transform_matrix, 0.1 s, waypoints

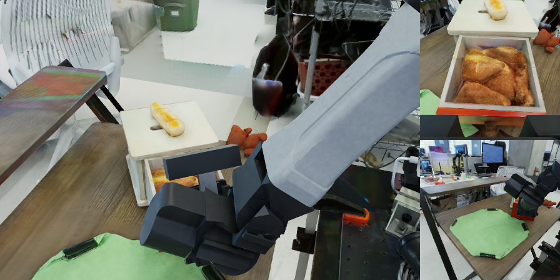R 427 33 41, 51 -69 -51, -80 -60 1, 20. Camera 266 450 531, 27 -78 -57, -95 -33 0
matrix: 0.316 -0.798 0.514 0.427 -0.404 -0.603 -0.688 0.033 0.859 0.010 -0.512 0.041; gripper: 0.020

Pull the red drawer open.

matrix: 0.303 -0.803 0.513 0.428 -0.407 -0.596 -0.692 0.031 0.862 0.001 -0.508 0.044; gripper: 0.000
